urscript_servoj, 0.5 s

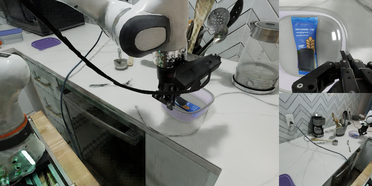R joints 49 -27 -87 -134 -31 134 -104, 414 -323 46, 12 -1 -99, -99 6 -12, 4. Camera 33 -603 430, 54 61 -58, 74 -67 -2
servoj([0.8632, -0.4786, -1.5232, -2.3354, -0.5455, 2.3440, -1.8214])
rq_move(244)

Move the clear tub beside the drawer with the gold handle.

servoj([0.6365, -0.5517, -1.2733, -2.3166, -0.5324, 2.1855, -1.8381])
rq_move(255)
